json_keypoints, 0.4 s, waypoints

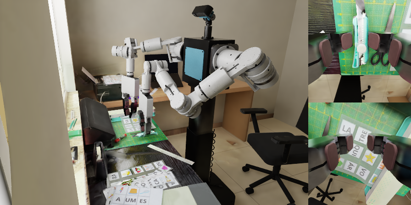R 431 -251 92, 6 3 -100, 34 -94 0, 44. L 382 -54 34, 3 -5 -100, -1 -100 5, 25. Camera 752 1148 711, -32 -88 -34, -94 34 0
{"right": {"points": [422.9, -253.9, 211.5, 419.8, -220.5, 91.9, 441.6, -280.7, 91.7]}, "left": {"points": [378.6, -48.0, 153.5, 381.9, -76.3, 34.8, 382.5, -31.6, 32.6]}}

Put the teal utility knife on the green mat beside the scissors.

{"left": {"points": [380.0, -49.5, 150.5, 383.5, -77.5, 31.8, 384.1, -33.6, 29.7]}}
